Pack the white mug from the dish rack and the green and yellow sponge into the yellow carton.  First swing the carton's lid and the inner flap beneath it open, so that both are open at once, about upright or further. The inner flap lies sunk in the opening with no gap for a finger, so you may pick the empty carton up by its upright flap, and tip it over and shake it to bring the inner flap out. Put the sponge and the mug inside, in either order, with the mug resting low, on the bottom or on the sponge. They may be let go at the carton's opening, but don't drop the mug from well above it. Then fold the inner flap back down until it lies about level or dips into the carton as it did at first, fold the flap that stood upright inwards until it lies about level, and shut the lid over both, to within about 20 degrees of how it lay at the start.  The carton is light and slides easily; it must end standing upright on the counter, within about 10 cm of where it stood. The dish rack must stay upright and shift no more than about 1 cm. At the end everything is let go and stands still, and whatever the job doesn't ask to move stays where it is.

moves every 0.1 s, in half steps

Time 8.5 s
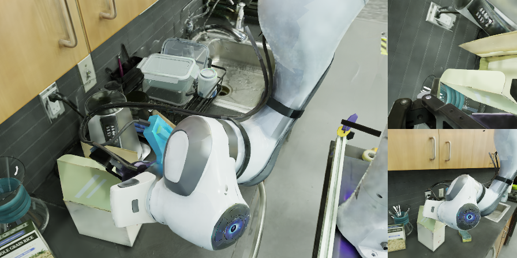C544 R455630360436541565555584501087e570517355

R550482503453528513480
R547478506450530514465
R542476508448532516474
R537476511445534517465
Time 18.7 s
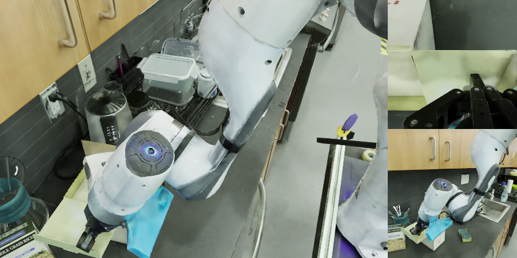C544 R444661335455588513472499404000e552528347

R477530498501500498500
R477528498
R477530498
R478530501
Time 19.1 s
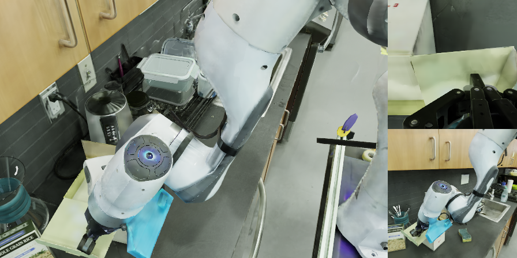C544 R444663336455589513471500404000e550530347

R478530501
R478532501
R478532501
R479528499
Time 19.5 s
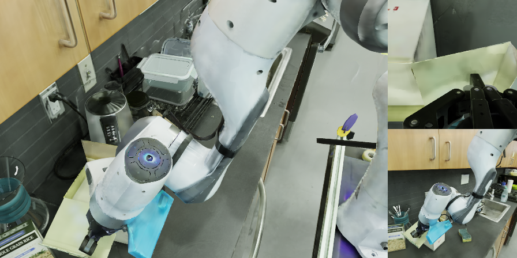C544 R444666336456589513471500404000e549531346

R478526496
R478522496
R478520496
R478516496
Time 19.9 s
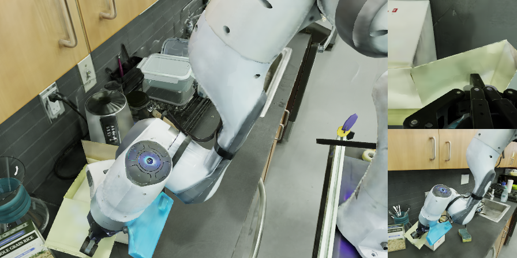C544 R444667336456589513471500404000e548532346

R480514497
R480514497
R480514497
R482514498
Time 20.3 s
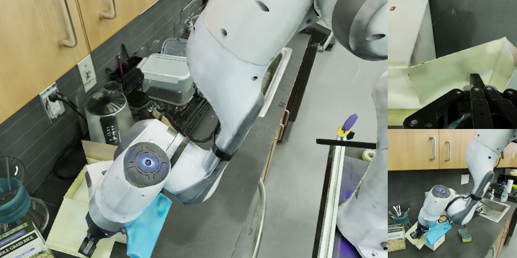C544 R443668336456589513471500404000e547533345

R486510497
R492506499
hold
hold
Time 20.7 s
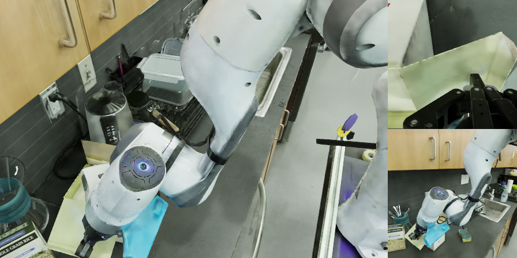C544 R441669336455589513472500404000e546534345

R502496501
R504496501
R504496499
R504496499
R504496499
R504496499
R504496501
R504496501
R504496501
R504496501
R504498501
R506498500
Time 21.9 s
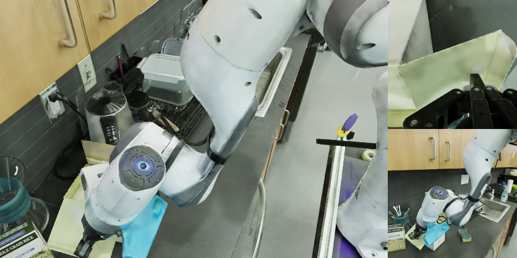C544 R441669336455588513472499404000e546534345

R506500500
R506500500
R504500501
hold
hold
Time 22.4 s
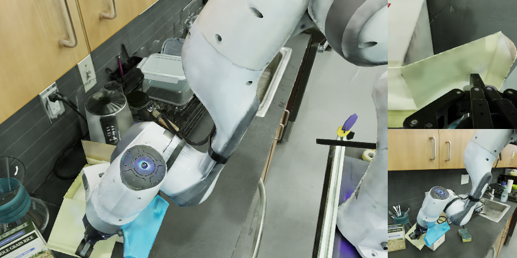C544 R441669336455588513472499404000e546534345

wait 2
R501488503
R502474505
R508440513502500501514
R514412522503500499505
R521392541505500498515
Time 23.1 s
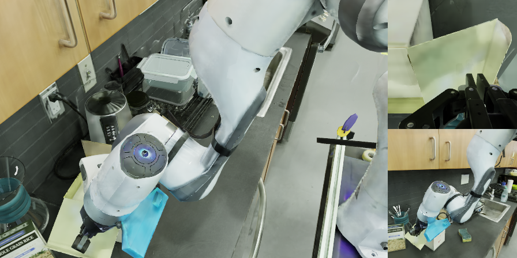C544 R441661337454588512471498404009e551530347

R531382556508500494508
R543386577511498493524
R551394590513498492515
R556408600516498491525
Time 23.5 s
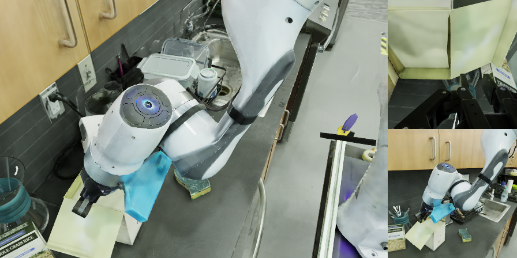C544 R444644348454587516471503404031e563521353

R559418604516500491517
R559442608516500491519
R560464612516498491511
R557488614516498491514
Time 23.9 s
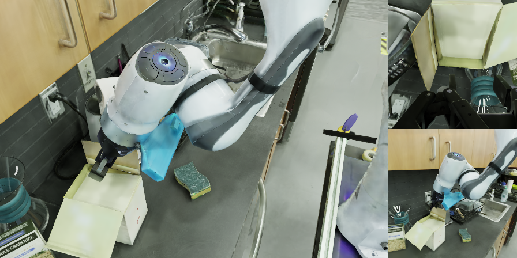C544 R452635364457587523471511405054e574516356

R555504615516498491505
R543508594513498492500
R530508570510498495500
R514502539508496496500
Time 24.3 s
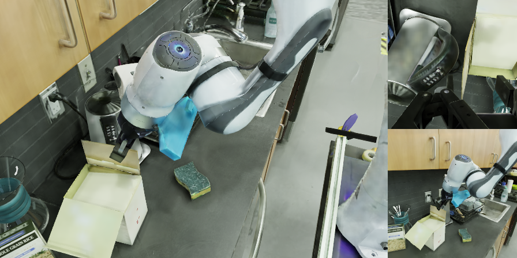C544 R459636378460587529471518406058e577515358

R504498518504496499500
R497496508
R495494507
R494494506
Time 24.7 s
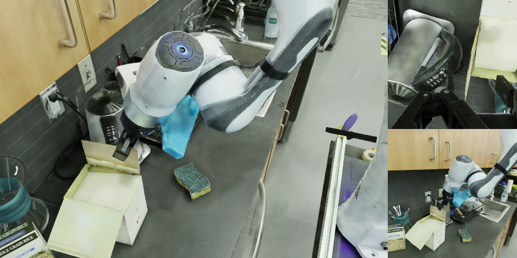C544 R459636379460587529472519406058e578514359

R494494506
R494496506
R494496506
R494498504
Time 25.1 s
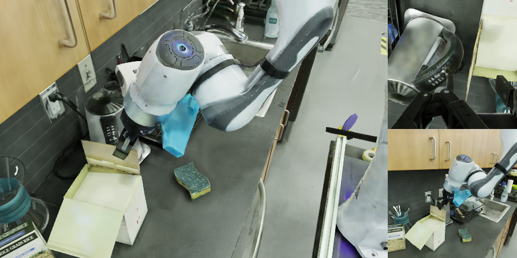C544 R459636380460587530472519406058e578514359

R495498502
R494500500
R494500498
R494500498
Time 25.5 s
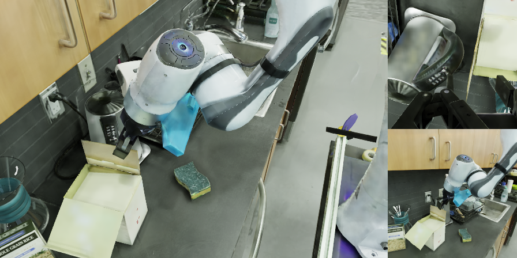C544 R459636380460587530472519406058e578514359

R496500499
R496500499
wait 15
R497510503
R494520504
R485542505501500498494
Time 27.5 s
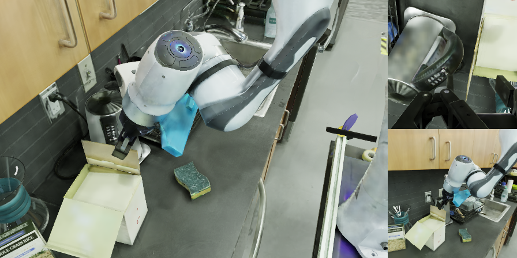C544 R459637380460587530473520406057e576515359

R475560506501498498494
R465574503500500500490
R458582500499500502495
R458576500499500502491
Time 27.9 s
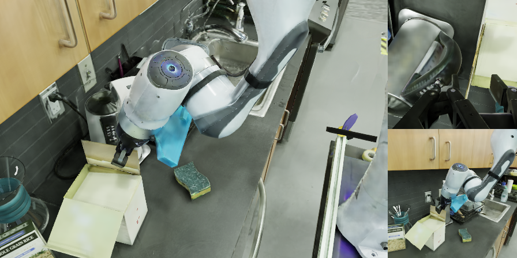C544 R455647380461587530474521406046e568519360

R458568500
R462552499499502504493
R466538499
R475526500
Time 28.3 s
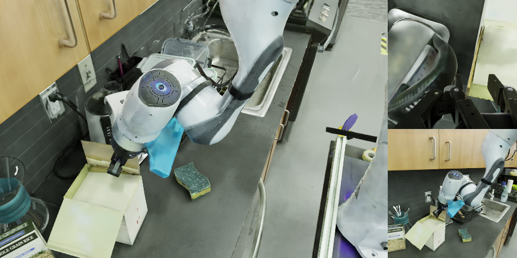C544 R451655381461587529474520406040e559524361

R481516500
R488508498
R492502497
R495500496
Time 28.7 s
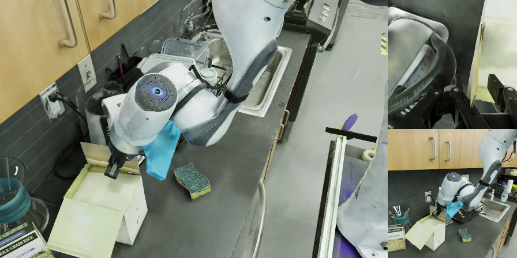C544 R449657381461587530474520406040e557525361

R497498497
R497498497
hold
hold
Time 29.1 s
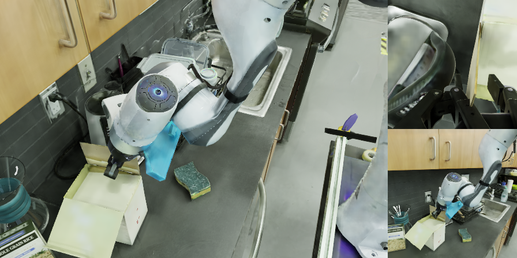C544 R449657381460587530473520406040e557525360

R501500498500500500460
R500500500500500500460
R500500500500500500464
R500500500500500500473
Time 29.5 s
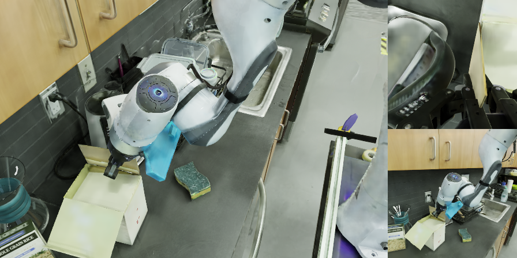C544 R449657381460587530473520406013e557525360

R500500500500500500482
R500500500500500500492
hold
hold
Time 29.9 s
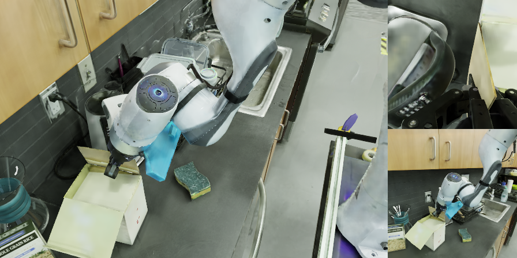C544 R449657381460587530473520406003e557525360

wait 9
R503492497501500498497
R508482494501500496497
R518460485505500491497
R531440477507502486497
R555416471513504481497
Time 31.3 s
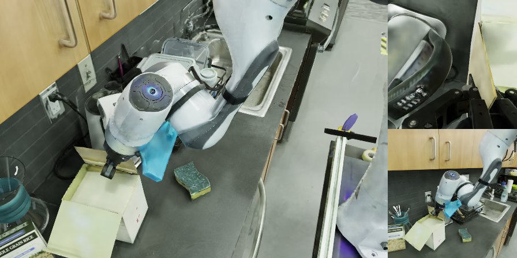C544 R448653378462587531473522406003e559524359

R579402468518504479497
R607392466526506475497
R627388464533508473497
R639386462535510474497
